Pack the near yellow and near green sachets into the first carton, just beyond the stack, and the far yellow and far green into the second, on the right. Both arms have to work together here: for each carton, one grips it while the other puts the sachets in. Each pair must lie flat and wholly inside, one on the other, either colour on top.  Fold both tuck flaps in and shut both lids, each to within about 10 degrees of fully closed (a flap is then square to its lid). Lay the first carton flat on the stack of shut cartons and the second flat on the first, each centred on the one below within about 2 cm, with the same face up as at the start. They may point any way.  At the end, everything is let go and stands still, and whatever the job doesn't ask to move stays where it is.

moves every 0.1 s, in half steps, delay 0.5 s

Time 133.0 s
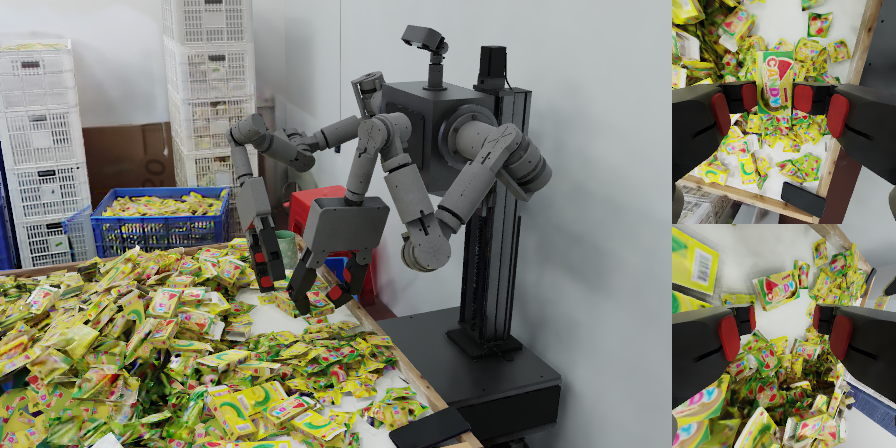C520 R450702684527578444531438428106e467641787 L486685613477596517589514543028e544638582

R501516492500496502500
R503532484500492504500
R499524490500496504500
R496514502
R495510508
R497510508e511504489
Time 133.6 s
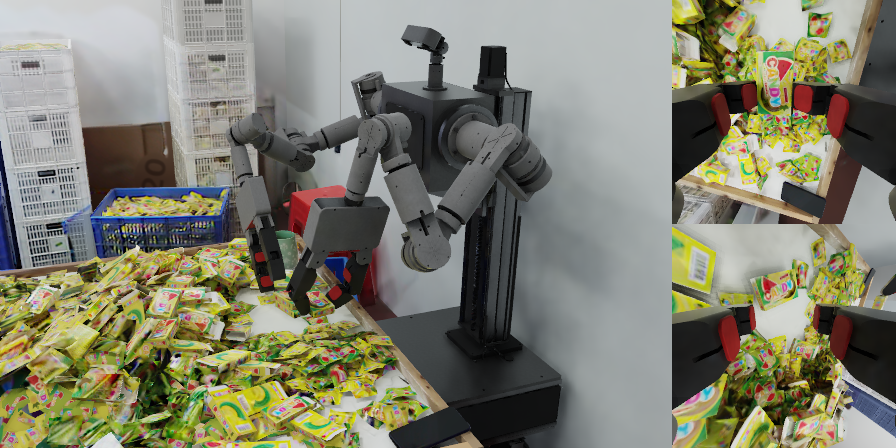C520 R450702683527578443532437429106e467641787 L486685613477596517589514543028e544638582

R495510510e511504487
R493512514
R509506511502514500500
R521502511502530500500
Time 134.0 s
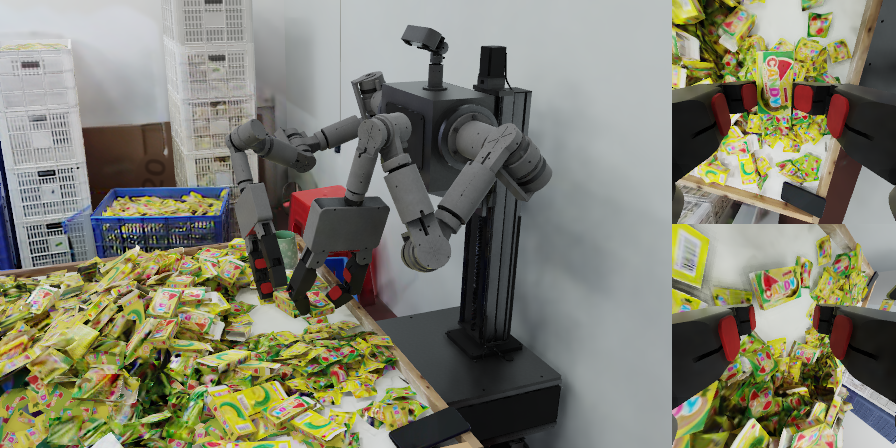C520 R450706681527578444535438430106e468641786 L486685613477596517589514543028e544638582

R523504514502536500500
R523504516504536500500
R521502519504538502500
R519502519504538502500e568550505
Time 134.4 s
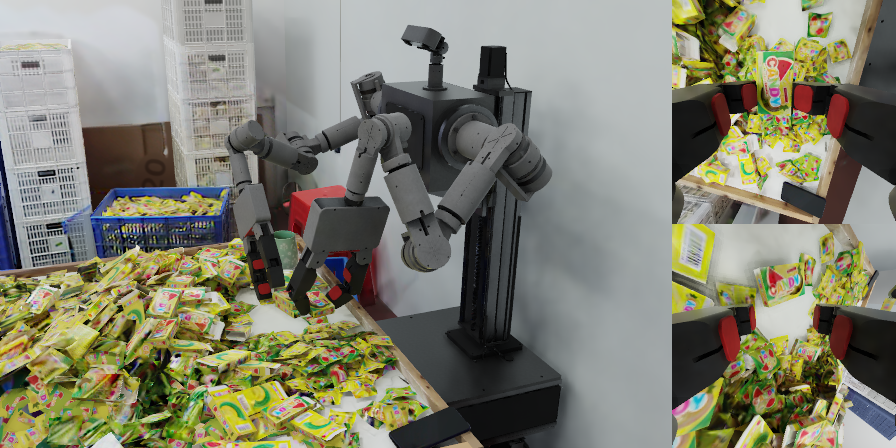C520 R449706682525578442534437430106e471644786 L486685613477596517589514543028e544638582

R511502511502520500500
R502502504
hold
hold
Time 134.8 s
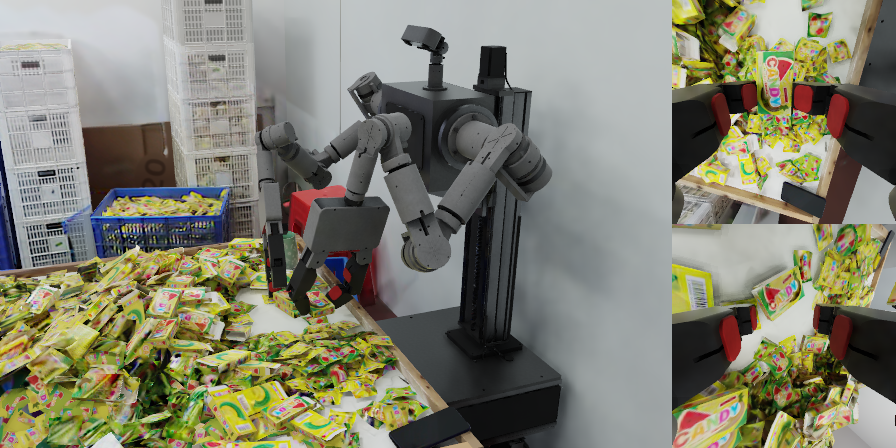C520 R454707685509579439514439422106e481658790 L486685613477596517589514543028e544638582

hold
R498490498500492498500
R496480494500482498500
R495488490500470498500
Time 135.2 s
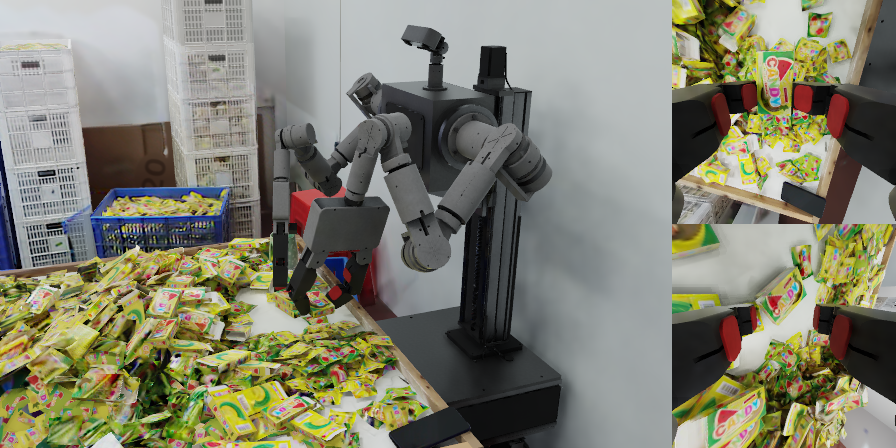C520 R456707687501580440505440420106e488662790 L486685613477596517589514543028e544638582

R491494483500462498500
R492504493500476498500
R494508502500494500500
R496510506
R495510510
R497510510
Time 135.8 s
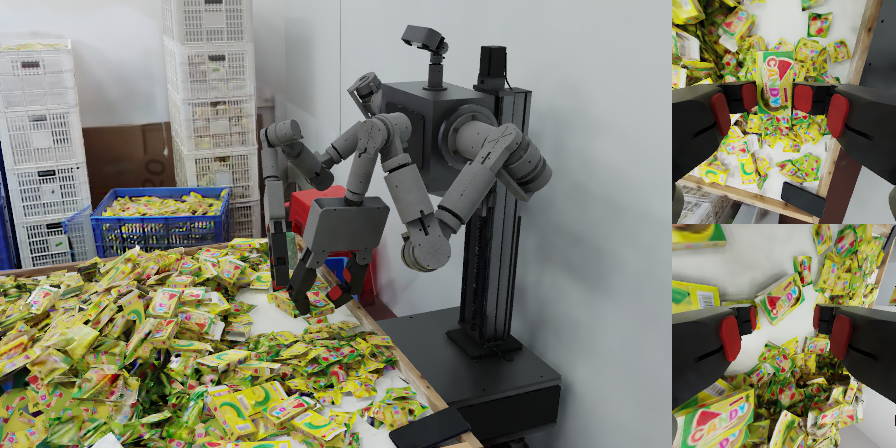C520 R455706686513581442516441421106e481657789 L486685613477596517589514543028e544638582

R497512508
R503508508500516500500
R509502509502532500500e556544502
R513502509502532500500e556540496
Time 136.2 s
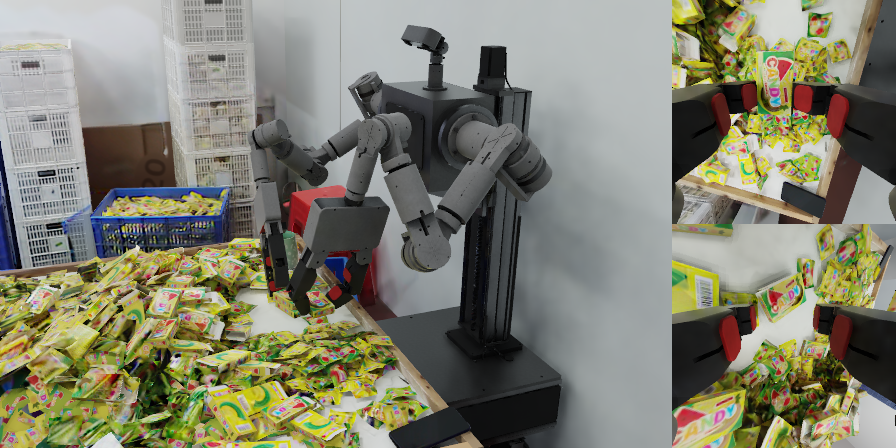C520 R454707685517580443522440423106e477654788 L486685613477596517589514543028e544638582

R517504509502526500500
R526504506502514500500
R532502502
R534502502
